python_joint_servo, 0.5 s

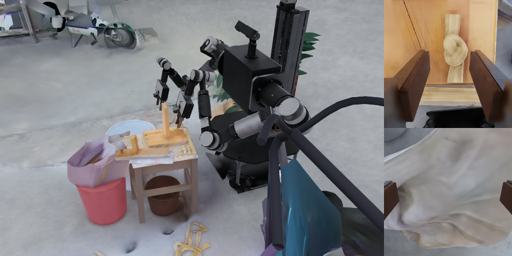R joints 123 -66 -86 -114 31 133 11, 403 -464 355, 23 2 -97, 0 -100 -3, 74. L joints -141 -115 160 -99 -31 128 -85, 421 22 517, 30 -3 -95, -10 -100 0, 29. Camera 868 1477 1529, -28 -78 -56, -94 34 0
right.servo_j([2.150, -1.151, -1.509, -1.989, 0.545, 2.316, 0.186])
right.gripper.move(0.074)
left.servo_j([-2.464, -2.014, 2.785, -1.731, -0.537, 2.233, -1.488])
left.gripper.move(0.029)

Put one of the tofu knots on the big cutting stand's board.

left.servo_j([-2.513, -1.914, 2.766, -1.885, -0.675, 2.190, -1.275])
left.gripper.move(0.030)
